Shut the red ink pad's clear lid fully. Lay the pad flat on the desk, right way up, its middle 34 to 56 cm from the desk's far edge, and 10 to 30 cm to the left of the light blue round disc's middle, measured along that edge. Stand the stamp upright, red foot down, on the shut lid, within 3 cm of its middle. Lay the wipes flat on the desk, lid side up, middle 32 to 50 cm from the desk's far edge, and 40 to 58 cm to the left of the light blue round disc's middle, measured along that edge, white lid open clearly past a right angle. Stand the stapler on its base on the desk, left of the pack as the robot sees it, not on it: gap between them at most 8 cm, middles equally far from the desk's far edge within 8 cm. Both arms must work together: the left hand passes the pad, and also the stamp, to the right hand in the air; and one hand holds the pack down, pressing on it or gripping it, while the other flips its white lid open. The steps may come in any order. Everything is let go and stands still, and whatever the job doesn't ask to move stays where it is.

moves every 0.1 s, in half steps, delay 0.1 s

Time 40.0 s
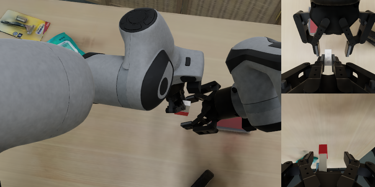C564 R534695330430571510482496402062e559563245 L531687333533594494484500401013e449564261

R499496520508496501500 L496496499
R499496520508496501500 L496496499
R499496520506498501500 L496496499
R499498516 L496496499
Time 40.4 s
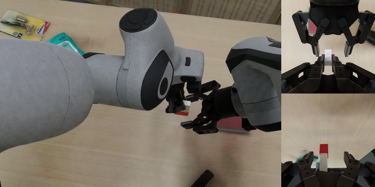C564 R534695331430571511483499401062e559563246 L531687333533594494484500401013e449563261

R498500512 L496496499
R499502506 L495498497
L495500497
L495500497
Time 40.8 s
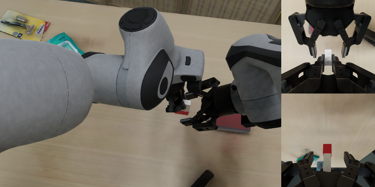C564 R533695332430571512484500401062e559564246 L531686334534594495484500401013e449563261

L495502497
L495502497
L495502495
L497500496
hold
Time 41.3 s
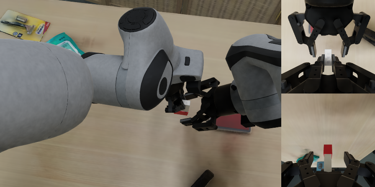C564 R533695332430570512484500401062e559564247 L531686333533594494484500401013e449563261

hold
hold
hold
R500498500500500500460
R500498500500500500460
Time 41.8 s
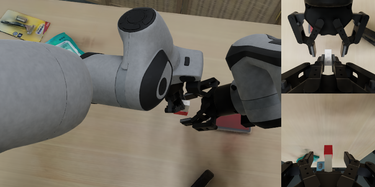C564 R533695332430570512484500401062e559564247 L530686333533594495484500401013e449563260

R500498500500500500460
R500498500500500500460
R500498500500500500465
R500498500500500500479
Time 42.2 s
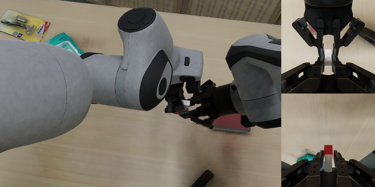C564 R534695333430570512483500401017e559564247 L530686333533594494484500401013e449563260

R500498498500500500484
R500498498500500500484
R500498498500500500484
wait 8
L500500500500500500527
L500500500500500500527
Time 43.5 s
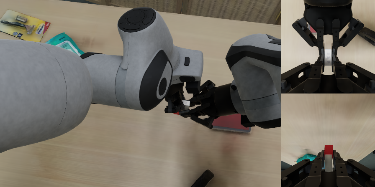C564 R533695333430570512483500401017e559564247 L530686333533594495484500401013e449563260

L500500500500500500527
L500500500500500500518
L502500500500500500506
hold
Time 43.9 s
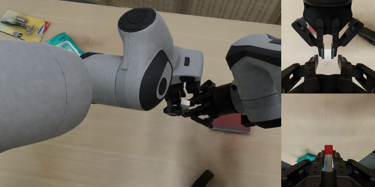C564 R534695333430571512483500401017e559564247 L530686333533594494484500401040e449563260

hold
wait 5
R529500504 L477484506500500500540
R558500507 L451468512500498500540
R584500509 L428454517500498500539
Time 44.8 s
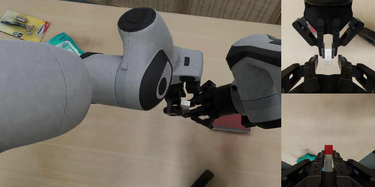C564 R535695332430571512482500402017e560564246 L530685333533594494484499401053e448563259

R601500513 L407462529500492502527
R608500516 L396478534501488504516
R606504518 L394498535501486508500
R573510517498494500490 L424508522501492506500
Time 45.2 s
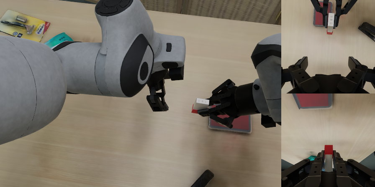C564 R550693333431571514481501402017e563564246 L517680339532595496491499400080e444561257

R572518519498492500490 L429516523499490506500
R576522519498492500490 L429518527499486508500
R588524521498492500490 L417520537499484508500
R574524519498492502490 L434516529499486506500
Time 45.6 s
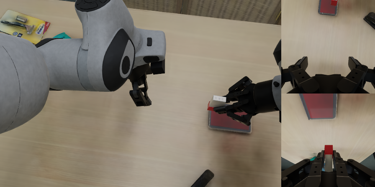C564 R559692334431571514481501402017e566565247 L507682343529596497497498400080e442560257

R573538517496494503490 L432518533499484506500
R573552517496492503490 L428522533497482509500
R577562516496492501490 L419526541498480510500
R563556514496492501490 L438522532497486507500
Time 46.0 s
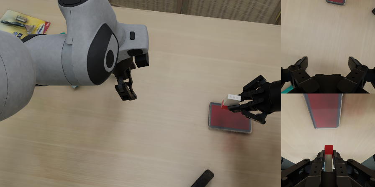C564 R569694335431571515481501402017e570568250 L496684348526597499505498400080e440560258

R545572513496492501490 L437526536497486507500
R528586510498492500490 L433530539497484509500
R517602507498492500490 L422536547497480509500
R518586509498494500490 L441530539497484507500
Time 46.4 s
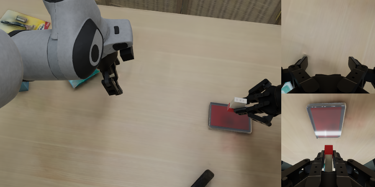C564 R573702335430571513482500402017e574572255 L486686352523597500513497401080e439561259

R516570514 L438532544497484507500
R515554518 L435532551499484508500
R515544520 L426532560499480508500
R515534518 L446528553499484506500
